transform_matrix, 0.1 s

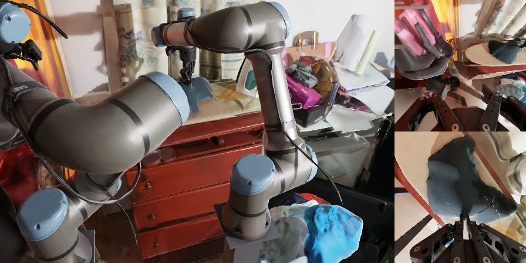R 697 -248 127, -1 0 -100, 83 -56 -1, 9. L 376 322 409, 46 -3 -89, -2 -100 3, 87. Camera -558 28 817, 77 -20 -61, -25 -97 0
right matrix: 0.562 0.827 -0.008 0.697 0.827 -0.562 0.005 -0.248 -0.001 -0.009 -1.000 0.127; gripper: 0.009
left matrix: 0.886 -0.020 0.464 0.376 -0.006 -0.999 -0.033 0.322 0.464 0.026 -0.885 0.409; gripper: 0.087

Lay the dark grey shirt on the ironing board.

right matrix: 0.562 0.827 -0.009 0.697 0.827 -0.562 0.003 -0.247 -0.002 -0.009 -1.000 0.126; gripper: 0.000
left gripper: 0.088
